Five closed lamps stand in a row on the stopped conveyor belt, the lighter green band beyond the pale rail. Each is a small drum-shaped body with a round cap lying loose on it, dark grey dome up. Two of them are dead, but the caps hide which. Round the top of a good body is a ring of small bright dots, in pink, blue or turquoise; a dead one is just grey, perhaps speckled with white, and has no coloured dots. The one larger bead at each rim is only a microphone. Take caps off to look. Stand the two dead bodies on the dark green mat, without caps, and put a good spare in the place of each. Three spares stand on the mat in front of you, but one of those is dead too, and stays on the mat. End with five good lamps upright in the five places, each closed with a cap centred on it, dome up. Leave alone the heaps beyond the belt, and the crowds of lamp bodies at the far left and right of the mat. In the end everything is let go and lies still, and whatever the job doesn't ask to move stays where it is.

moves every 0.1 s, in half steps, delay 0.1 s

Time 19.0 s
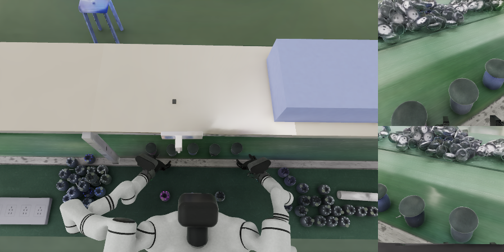C569 R575821331473571565593501537067e585759225 L473821331536571560586501449066e402737256

R473512571 L548512561
R473512553 L536514543
R480508539e518496535 L531510530
R488508527e524492525 L523508520
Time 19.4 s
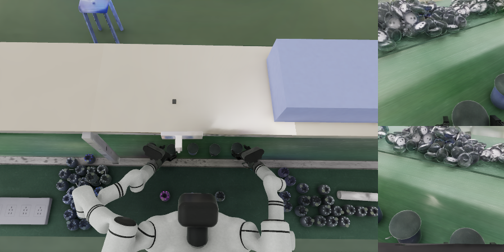C569 R570824343473571565593500538067e586760236 L479824343536571561586501449066e408739268

R494506522 L520506516
R495502513500498500476 L514504509500500498476
R495500505500498500476 L509500502500500498476
R498498502500500500482 L506500499500500498483
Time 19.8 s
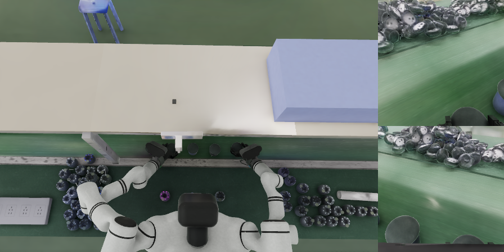C569 R569825346473571565592500538060e589759239 L482825345536571561586501448059e411740271

R498500500500500500482e513496501 L504500499500500498483
R496498501500500500482e513496501 L504500499500500498483
R500498502 L506500499
L504500499
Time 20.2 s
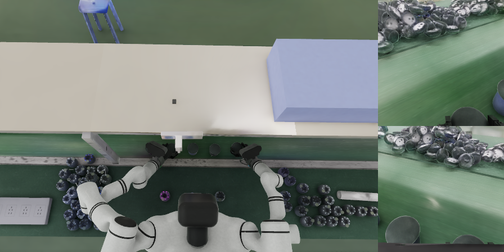C569 R569825347473571565592500538060e590759239 L482825345536571561586501448059e411740271

L504500499
L504500499
L504500499
L504500499
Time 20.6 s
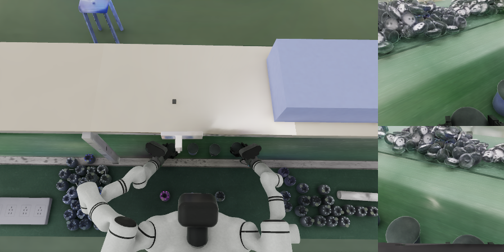C569 R569825347473571565592500538060e591759239 L482825346536571561586500448059e411740271

L504500499
R500488492500498500490 L506488489500504500490
R500476482500494500490 L506476478
R500484443500490500490 L504478444500510500490
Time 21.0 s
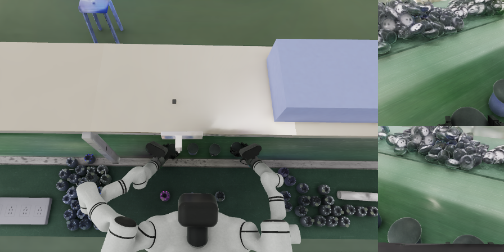C569 R568823346472570565592500539060e591758237 L483823344538571560585500447059e410740269

R498498408500488500490 L502490414500512502490
R499516382496488501490 L503502391500514502490
R498520378498486500490 L504508387500514500490
R499530382498486500490 L505530390498514500490
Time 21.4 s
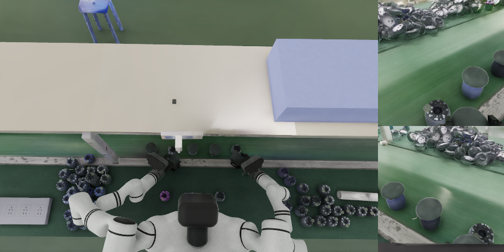C569 R566822328465570562587499549060e594755224 L486821326543570556579500439059e405740259

R500540387498488500490 L507546400500514500490
R503548418496492501490 L506556435500512500490
R503552446497494503490 L505558464498510500490
R500536480 L504538489500506500490
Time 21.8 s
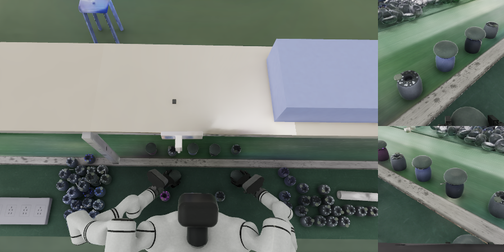C569 R566831308459571558581499558060e594750212 L486831309548571551573500431059e405743245

R499526494498500502490 L505522497
R497512503500498502514 L504510501502502498514
R497504503500500502507 L502506502500502498507
R498500502500500500505 L502502502500500500505
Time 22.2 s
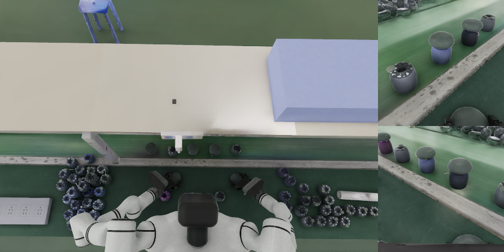C569 R566835306458571557581500559063e594750213 L487836308550571550571500430062e407745244

hold
hold
hold
hold
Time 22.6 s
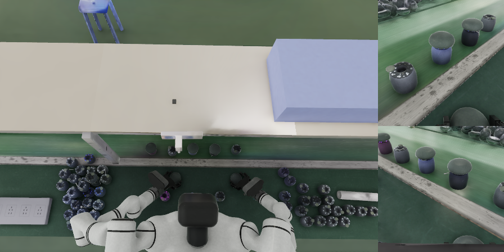C569 R566835306458571557581500559065e593750213 L487836308550571550571500430064e407745244

R498492500500502500500 L500490500
R498484500500504500500 L500482500500498500500
R506474507500508500500 L492464508500492500500
R514466517500510500500 L485450516500488502500
R528466553502516498500 L467460544500484502500
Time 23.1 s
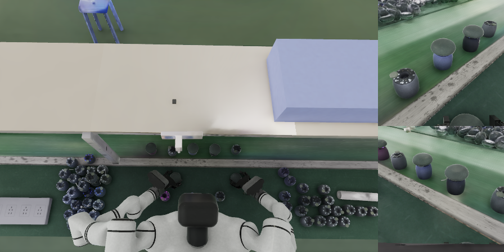C569 R566831308460570559583501555065e593750212 L487830309548570552574500433064e406744245

R540474581500522498500 L448476571500480502500
R536478588502518498500 L439488587500478502500
R528484580502514498500 L446496581500482500500
R520494555502512498500 L460498562500486502500
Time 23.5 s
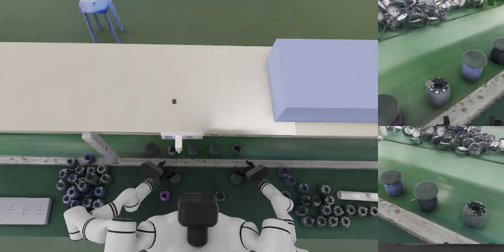C569 R574826323469571564591501542065e594752218 L478825322540571558583499444064e403741250

R512494538502508500500 L474496542502492500500
R505500515 L490498519
R502498508 L493500508
hold
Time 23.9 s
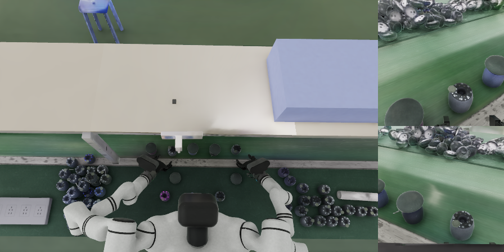C569 R576825330473570566593500538065e594755223 L473825329537570561585500448064e403740253

hold
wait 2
R496508511 L505506513
R491514523 L513514524
R481524543 L529524539
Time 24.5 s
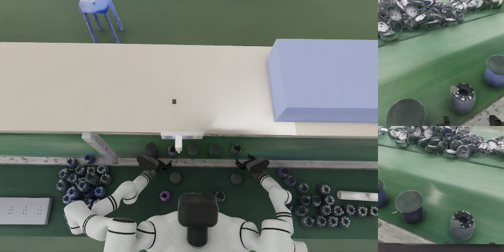C569 R576826331473571565593501538065e594755225 L473826331536571561586500448064e405740255

R474532559 L540530551
R470528562 L542528552
R473524557 L543524548
R482518541 L532518534
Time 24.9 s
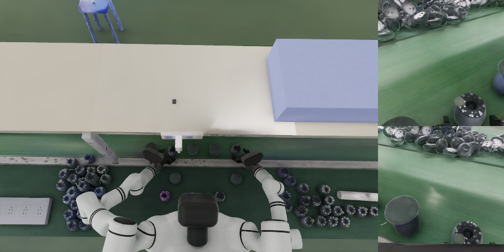C569 R571833342473571565593501538065e591758235 L478833341536571561586501448064e411745263

R486512528e507498531 L525510521
R493504514500500500467e514494515 L514506509500500500467
R501498506502498498467 L507500503500500500467
R504498501502500498478 L502500502500500500478
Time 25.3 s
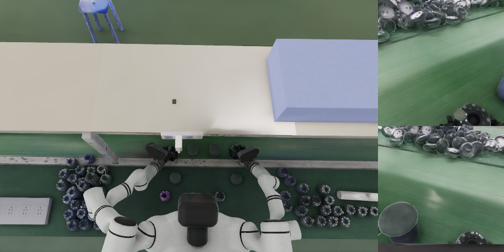C569 R568835346473571565593501538053e592758241 L482835345537570561585500448052e416747267

R502500500500500500482 L502500500500500500482
R502500500500500500482 L502500500500500500482
R502500500500500500482 L502500500500500500482
hold
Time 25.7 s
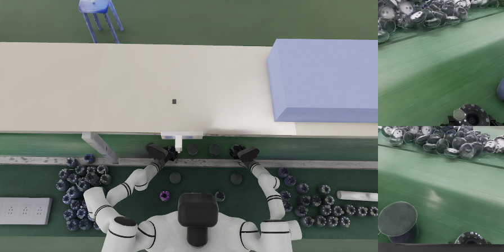C569 R569835346473570565593501538052e592758241 L482835345537570561585500448051e416746267

hold
R492484492500494500490 L495484489500504500490
R484466483500490500490 L489468480500506500490
R456468446500482500490 L454470447500512502490
R430478413500476498490 L426478414498516502490
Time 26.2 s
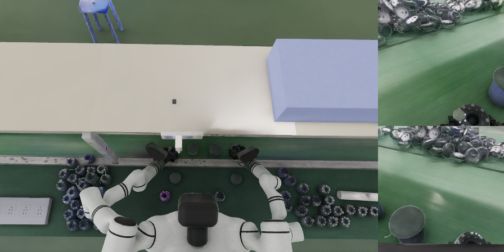C569 R565830344469570565590500543052e593757238 L482830341540570559583499444051e411743265

R413496394496474499490 L409494393498516502490
R412500396498474500490 L411498390500518502490
R410504397498472500490 L414506388498518502490
R415506400498474500490 L419508391498518502490
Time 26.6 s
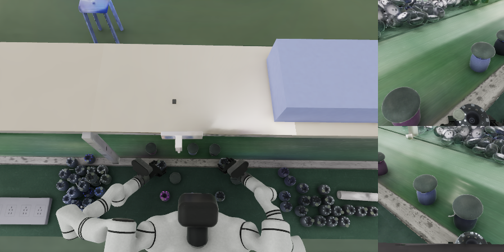C569 R547828323457571556579500561052e592756226 L467828320548570554575500434051e399734248

R429512419500478500490 L433514408498514502490
R445518436500484502490 L447520426498512500490
R470518466500490502490e509494496 L473518459500508498490
R488520484e517496511 L488520482498504500490
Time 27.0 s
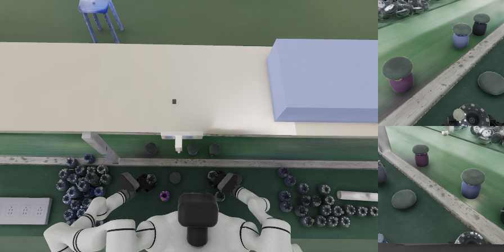C569 R533831308449570549569500572052e591755218 L455831304552571548568500426051e396730235

R502514500500498498515 L503510495500502500516
R500508500500498500515 L502506500500502500516
R500502502500500500512 L500502500500500500513
hold
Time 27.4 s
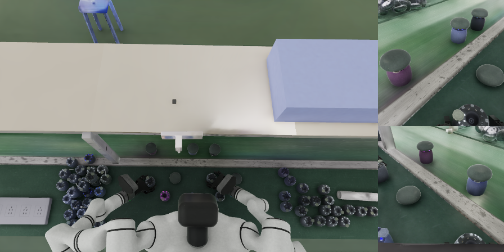C569 R532833307448570548568500573064e593754220 L454833302553571547567500425063e397731235

hold
hold
hold
R500478500500494500500 L500480498500504500500
R500458498500486500500 L500460498500508500500
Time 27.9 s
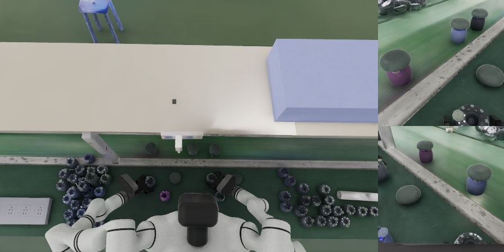C569 R532832307448571548567500574065e594754220 L454833302553571547566500425065e396729235

R499426496502474500500 L497430495500516500500
R497404488500468500500 L494408493500522502500
R494426471500470498500 L494424481500520502500
R490460453499474496500 L493450467500516502500
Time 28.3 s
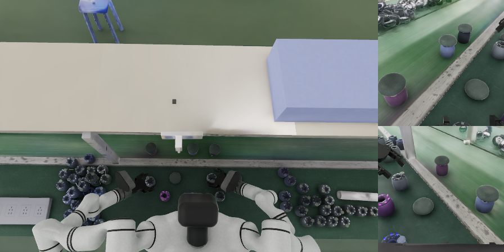C569 R531816305439570538554501584065e603749225 L455818301559570541558500418065e391718238

R478490417500468498500 L501480430498518502500
R466506393502462500500 L508502404500522502500
R470530392498466500500 L509528400498522500500
R474542409498468500500 L510544412498520498500
